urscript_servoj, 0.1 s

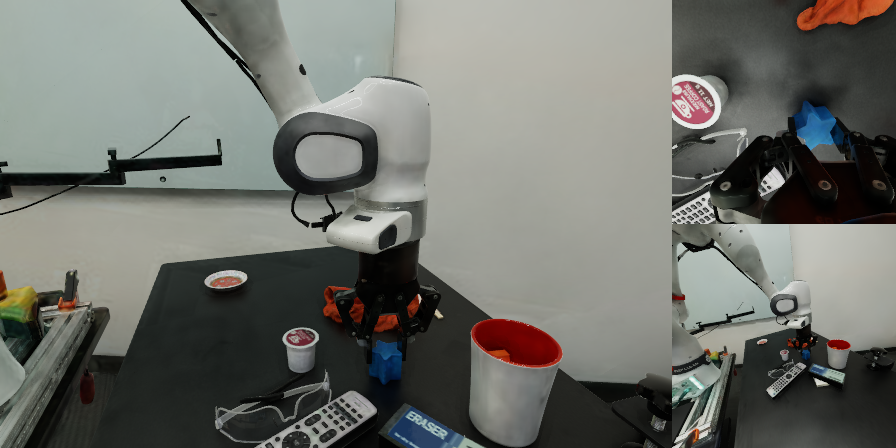R joints 3 23 -13 -131 7 153 87, 523 -97 36, 0 -1 -100, 98 -21 0, 42. Camera 322 -488 346, 31 91 -28, 95 -32 0
servoj([0.0563, 0.4086, -0.2265, -2.2782, 0.1308, 2.6751, 1.5134])
rq_move(131)

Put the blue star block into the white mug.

servoj([0.0574, 0.4010, -0.2293, -2.2797, 0.1276, 2.6688, 1.5122])
rq_move(248)
